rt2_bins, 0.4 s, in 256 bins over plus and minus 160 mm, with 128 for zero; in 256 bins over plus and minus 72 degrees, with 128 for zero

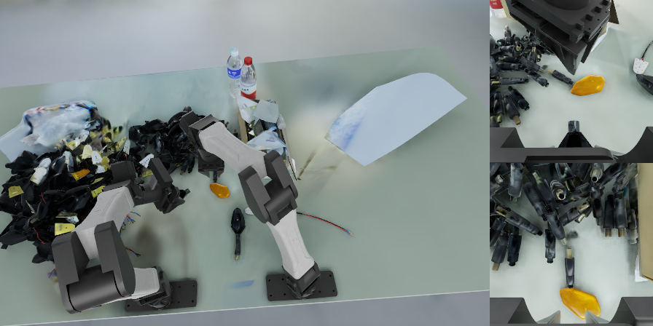R 348 43 74, 24 -2 -97, -6 -100 1, 31. L 286 164 58, 42 -69 -59, -86 -51 -1, 48. Camera -97 -44 844, 53 -2 -85, -6 -100 -2

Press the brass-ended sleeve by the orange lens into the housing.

0 128 128 128 128 128 128 141 128 128 128 129 128 128 128
